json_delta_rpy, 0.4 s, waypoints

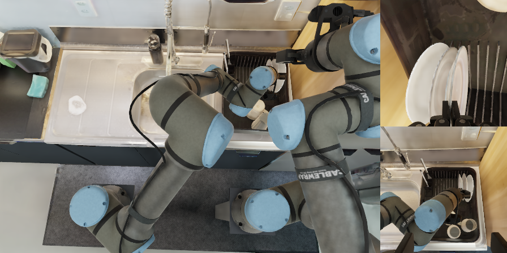R 380 -315 598, 46 1 -89, 0 -100 -1, 88. L 570 -375 179, 47 -36 -81, 19 93 -31, 5. Camera -13 -42 1204, 31 2 -95, 3 -100 -1

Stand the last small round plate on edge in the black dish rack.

{"right": {"position": {"x": 0.0, "y": 0.0, "z": 0.1}}, "left": {"grip": 0.27}}
